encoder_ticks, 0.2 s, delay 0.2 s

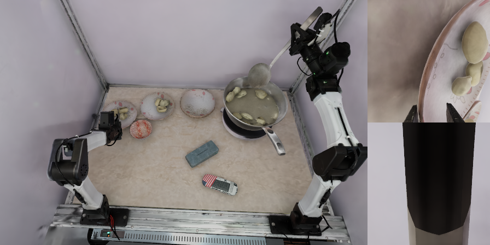R joints 1 113 121 12 -22 12, 576 -320 529, 86 40 31, 44 -90 -6, 9. L joints 2 101 50 2 -5 -95, 428 430 39, 64 11 -76, 75 12 65, 27. Camera -127 42 965, 54 4 -84, 5 -100 -1
2064,3337,3423,2189,1792,2179,9,2074,3198,2618,2067,1993,963,27

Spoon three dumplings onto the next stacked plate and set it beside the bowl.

2064,3337,3423,2189,1792,2179,0,2072,3195,2621,2029,1990,961,27
